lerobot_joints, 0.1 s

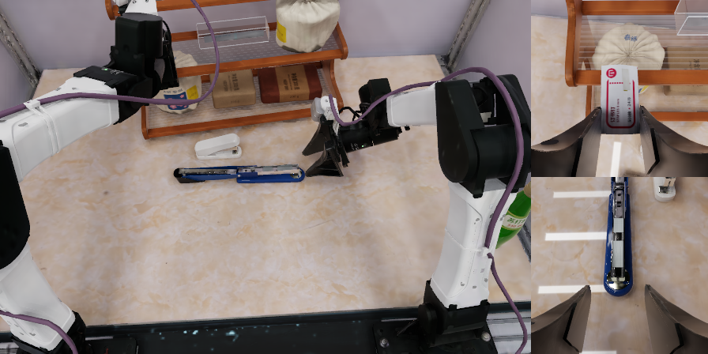R joints 6 117 70 -28 -66 -73, 371 -129 56, 1 92 -38, 100 -2 -2, 54. L joints -23 100 78 -4 -27 -13, 493 173 218, 91 11 -41, 12 -99 0, 38. Camera -128 -8 745, 56 -3 -83, -6 -100 0
{"right_j1.pos": 5.5, "right_j2.pos": 116.7, "right_j3.pos": 69.8, "right_j4.pos": -28.2, "right_j5.pos": -66.5, "right_j6.pos": -73.5, "right_grip.pos": 60, "left_j1.pos": -23.0, "left_j2.pos": 100.2, "left_j3.pos": 78.2, "left_j4.pos": -4.5, "left_j5.pos": -27.1, "left_j6.pos": -12.7, "left_grip.pos": 42}

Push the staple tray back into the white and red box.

{"right_j1.pos": 8.0, "right_j2.pos": 118.4, "right_j3.pos": 67.0, "right_j4.pos": -17.9, "right_j5.pos": -65.6, "right_j6.pos": -67.2, "right_grip.pos": 60, "left_j1.pos": -20.3, "left_j2.pos": 106.7, "left_j3.pos": 85.9, "left_j4.pos": -5.6, "left_j5.pos": -24.7, "left_j6.pos": -11.3, "left_grip.pos": 39}
